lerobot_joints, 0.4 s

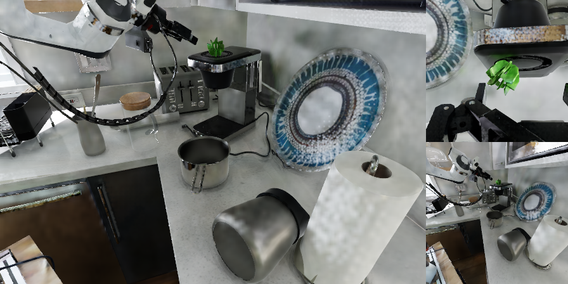R joints 5 -1 1 -105 -41 156 48, 735 52 407, 82 -19 -53, 22 98 -1, 87. Camera 140 -559 536, 64 56 -52, 65 -76 -2
{"j1.pos": 4.9, "j2.pos": -1.4, "j3.pos": 0.7, "j4.pos": -105.0, "j5.pos": -41.0, "j6.pos": 155.5, "j7.pos": 47.5, "grip.pos": 100}

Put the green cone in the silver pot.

{"j1.pos": 3.6, "j2.pos": 3.0, "j3.pos": -0.3, "j4.pos": -101.1, "j5.pos": -40.6, "j6.pos": 158.9, "j7.pos": 46.1, "grip.pos": 100}
